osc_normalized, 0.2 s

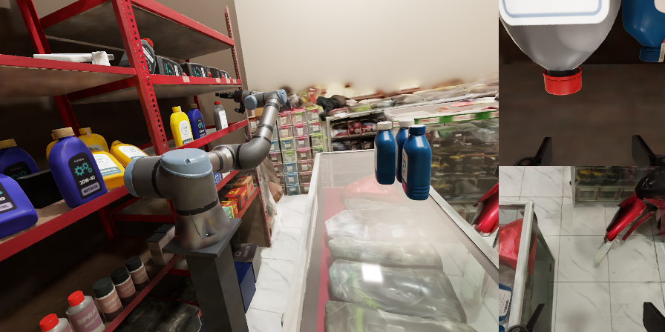R 381 -453 255, 47 -2 -88, 1 -100 2, 88. L 876 690 243, 8 96 25, -100 8 1, 75. Camera -464 40 178, 89 36 -27, 32 -93 -16

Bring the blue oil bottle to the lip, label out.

[0.000, 0.000, 0.000, 0.000, 0.000, 0.000, -1.00, -0.068, 0.027, -0.017, 0.000, 0.000, 0.000, -0.72]
